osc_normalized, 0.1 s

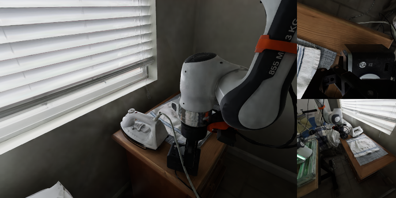R 454 202 50, -1 1 -100, -31 95 1, 77. Camera 317 550 482, 58 -65 -48, -76 -65 -5

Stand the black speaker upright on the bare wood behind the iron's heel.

[0.000, 0.001, -0.014, 0.000, 0.000, 0.000, 0.13]
